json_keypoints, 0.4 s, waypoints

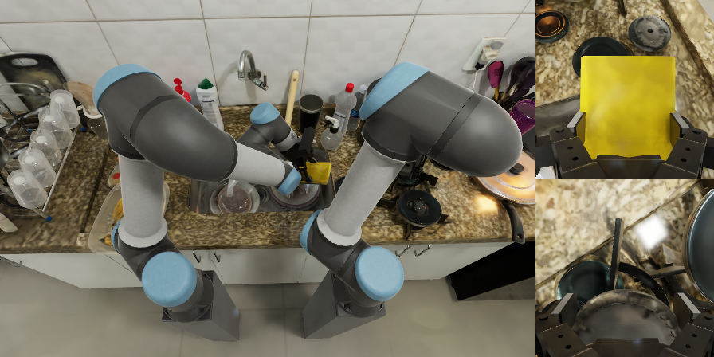R 398 -527 94, -19 -15 -97, -83 55 8, 81. L 379 -143 126, -19 -57 -80, -95 31 0, 65. Camera -177 18 998, 52 -1 -85, -2 -100 0
{"right": {"points": [421.3, -508.8, 210.7, 440.1, -554.4, 90.2, 356.0, -499.0, 98.5]}, "left": {"points": [401.7, -75.1, 222.6, 338.7, -130.2, 126.6, 419.8, -156.4, 126.3]}}

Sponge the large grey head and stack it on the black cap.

{"right": {"points": [421.5, -492.5, 251.7, 428.9, -527.1, 133.1, 374.8, -498.8, 137.2]}, "left": {"points": [401.4, -75.0, 222.9, 357.4, -136.2, 126.8, 400.8, -150.2, 126.7]}}
